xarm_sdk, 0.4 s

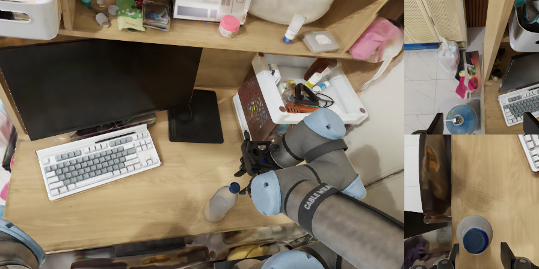R 270 -328 249, 0 26 -97, 100 0 0, 50. L 373 368 627, 49 2 -87, 2 -100 -1, 88. Camera -7 10 947, 51 -29 -81, -16 -96 24
right.set_servo_cartesian([269.7, -327.9, 248.8, 179.9, -14.8, 90.1])
right.set_gripper_position(490)
left.set_servo_cartesian([372.5, 368.3, 626.5, -179.4, -29.2, 0.7])
left.set_gripper_position(850)

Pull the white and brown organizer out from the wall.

right.set_servo_cartesian([325.6, -435.0, 322.1, 178.1, -10.6, 90.1])
right.set_gripper_position(489)
